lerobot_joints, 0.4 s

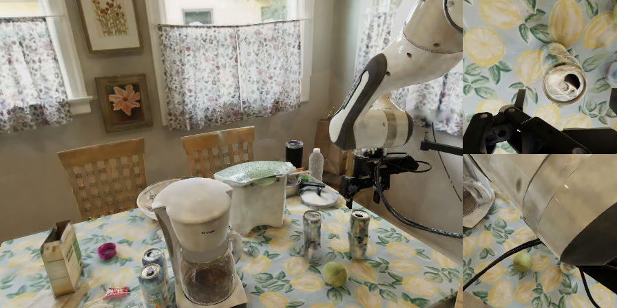R joints 31 16 -64 -140 25 146 -16, 396 -273 183, 0 0 -100, 58 82 0, 88. Camera 153 554 679, 63 -68 -36, -75 -66 -6
{"j1.pos": 31.3, "j2.pos": 15.7, "j3.pos": -63.8, "j4.pos": -140.1, "j5.pos": 24.6, "j6.pos": 145.8, "j7.pos": -15.7, "grip.pos": 100}

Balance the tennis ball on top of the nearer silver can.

{"j1.pos": 34.5, "j2.pos": 13.9, "j3.pos": -65.7, "j4.pos": -141.6, "j5.pos": 22.5, "j6.pos": 146.4, "j7.pos": -13.0, "grip.pos": 100}
